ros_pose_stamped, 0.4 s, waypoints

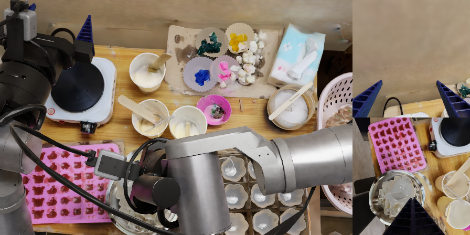R 271 59 162, 12 41 -91, 98 -18 5, 3. L 539 219 268, 95 -15 -28, -16 -99 -1, 103. Camera 182 -14 946, 25 2 -97, 6 -100 0
right_pose: {position: {x: 0.2714, y: 0.0590, z: 0.1617}, orientation: {x: -0.747, y: -0.628, z: -0.182, w: 0.118}}
right_gripper: {position: 0.0029}
left_pose: {position: {x: 0.5389, y: 0.2190, z: 0.2675}, orientation: {x: 0.797, y: -0.065, z: 0.598, w: 0.045}}
left_gripper: {position: 0.1034}

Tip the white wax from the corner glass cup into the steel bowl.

right_pose: {position: {x: 0.2573, y: 0.0206, z: 0.1644}, orientation: {x: -0.807, y: -0.583, z: -0.062, w: 0.062}}
right_gripper: {position: 0.0000}
